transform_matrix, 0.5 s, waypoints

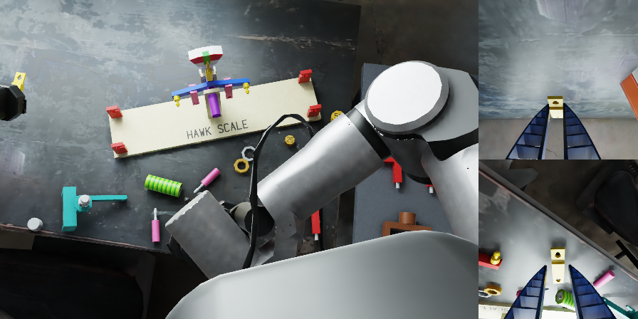R 273 39 20, 25 8 -97, -30 95 0, 30. L 565 312 76, 47 -17 -87, 36 93 1, 17. Camera 126 7 869, 28 -7 -96, -23 -97 0
right matrix: -0.921 -0.303 0.246 0.273 -0.292 0.953 0.081 0.039 -0.259 0.003 -0.966 0.020; gripper: 0.030
left matrix: -0.807 0.360 0.468 0.565 0.315 0.933 -0.175 0.312 -0.500 0.006 -0.866 0.076; gripper: 0.017

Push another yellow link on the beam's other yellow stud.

right matrix: -0.922 -0.303 0.240 0.272 -0.292 0.953 0.079 0.039 -0.253 0.002 -0.967 0.016; gripper: 0.000
left matrix: -0.807 0.355 0.473 0.565 0.310 0.935 -0.172 0.312 -0.503 0.008 -0.864 0.076; gripper: 0.000
